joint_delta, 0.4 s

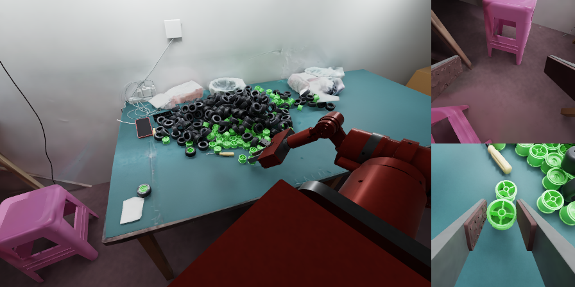R joints 82 -45 -59 -118 60 84 -11, 389 -506 56, 62 13 -77, 22 -97 1, 32. L joints -79 -88 103 -102 17 43 -22, 548 410 -123, 76 2 -65, 2 -100 -1, 94. Torso joints 576. Base. Head -42 42. Camera 96 -39 611, 55 -49 -67, -67 -74 0

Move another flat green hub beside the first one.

R448476509529513445426468 B500500499 E500500
